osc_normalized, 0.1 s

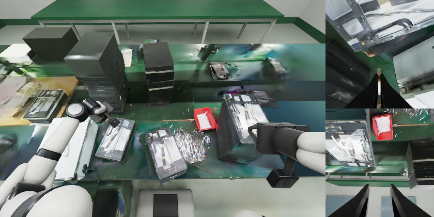R 277 -253 412, 64 -3 -77, 3 100 -2, 27. L 491 347 134, 16 22 -96, -82 58 0, 3. Camera 115 15 751, 58 0 -81, 0 -100 -1

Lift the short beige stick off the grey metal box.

[0.000, 0.000, 0.000, 0.000, 0.000, 0.000, 0.39, 0.026, -0.068, 0.011, -0.024, -0.051, -0.060, 1.00]
